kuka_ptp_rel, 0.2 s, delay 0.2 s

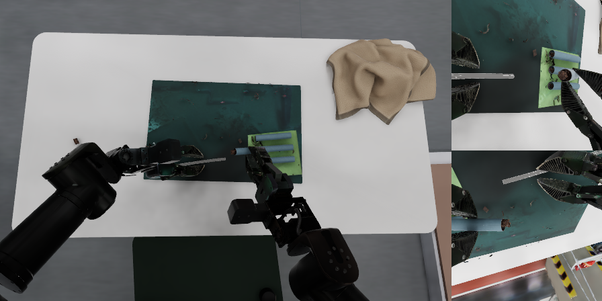R joints 10 -30 33 -107 41 29 10, 428 -153 85, 78 21 -59, 63 -29 72, 17. L joints -42 20 -75 -49 17 -4 -41, 426 -17 15, 3 -71 -71, -100 -4 0, 21. Camera 308 -34 850, 17 -7 -98, -10 -99 5

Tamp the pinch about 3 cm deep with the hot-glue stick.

R: GRIP(10.9)
L: PTP_REL {A1 -0.10, A2 -0.12, A3 -0.03, A4 0.07, A5 -0.03, A6 -0.03, A7 -0.10}
L: GRIP(0.0)
